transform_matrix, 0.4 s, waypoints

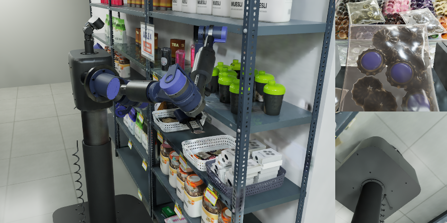R 281 -543 427, -2 2 -100, -70 -72 -1, 90. L 539 -57 109, 8 -90 -42, -100 -9 -1, 58. Camera -294 -1656 876, 35 87 -34, 93 -37 0
right matrix: 0.717 -0.697 -0.016 0.281 -0.697 -0.717 0.025 -0.543 -0.029 -0.007 -1.000 0.427; gripper: 0.090
left matrix: 0.026 -0.996 0.084 0.539 -0.420 -0.087 -0.903 -0.057 0.907 -0.012 -0.420 0.109; gripper: 0.058

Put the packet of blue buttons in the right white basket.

right matrix: 0.717 -0.697 -0.015 0.281 -0.697 -0.717 0.025 -0.543 -0.028 -0.007 -1.000 0.428
left matrix: 0.057 -0.997 0.046 0.514 -0.380 -0.064 -0.923 -0.190 0.923 0.035 -0.382 0.111; gripper: 0.017
